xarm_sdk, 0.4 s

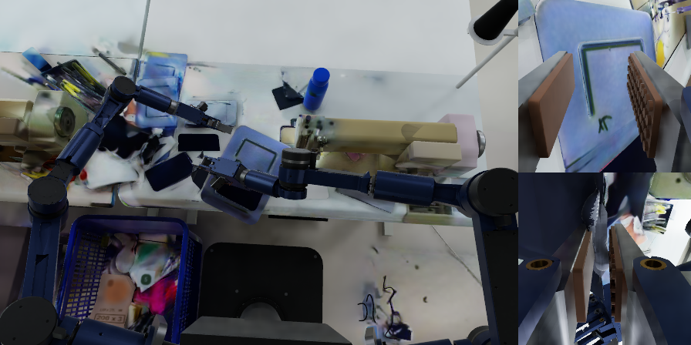R 426 198 194, 33 75 -58, 23 53 82, 8. L 579 150 73, -9 -80 -59, -38 -52 76, 29. Camera 144 20 1174, 26 1 -97, 5 -100 0
right.set_servo_cartesian([425.6, 197.6, 193.6, 125.1, 0.3, 156.5])
right.set_gripper_position(95)
left.set_servo_cartesian([579.5, 149.5, 72.9, 127.7, -15.0, -17.9])
left.set_gripper_position(329)

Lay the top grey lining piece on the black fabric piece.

right.set_servo_cartesian([419.7, 183.1, 182.1, 125.4, 0.0, 156.1])
right.set_gripper_position(33)
left.set_servo_cartesian([579.4, 149.5, 73.0, 127.8, -15.1, -18.0])
left.set_gripper_position(339)
